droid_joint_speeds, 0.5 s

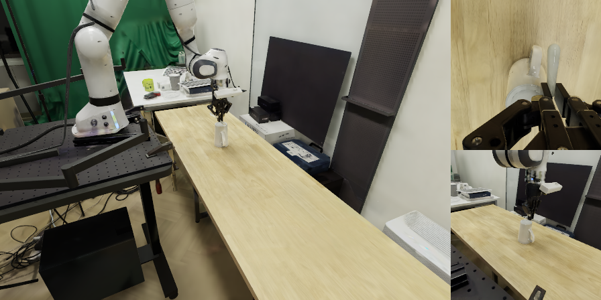R joints -1 34 -2 -131 5 165 -95, 516 -35 176, 1 0 -100, -100 4 -1, 9. Camera -55 -1130 685, 42 76 -49, 88 -48 0

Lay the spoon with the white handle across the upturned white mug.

[0.02, 0.09, 0.00, 0.07, -0.01, 0.02, 0.00, 1.00]
